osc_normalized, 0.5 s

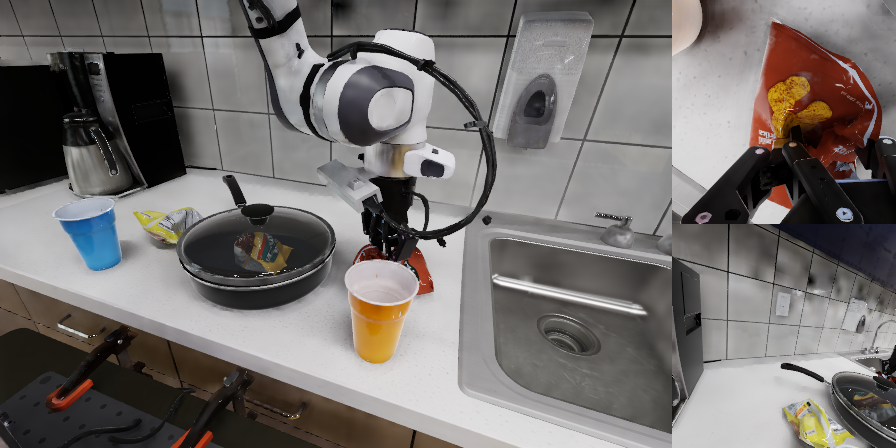R 480 -235 48, 0 0 -100, 70 71 0, 41. Camera 3 -312 370, 84 29 -46, 34 -94 1

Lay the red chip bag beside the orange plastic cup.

[0.001, -0.001, -0.006, 0.004, 0.010, 0.004, -0.75]
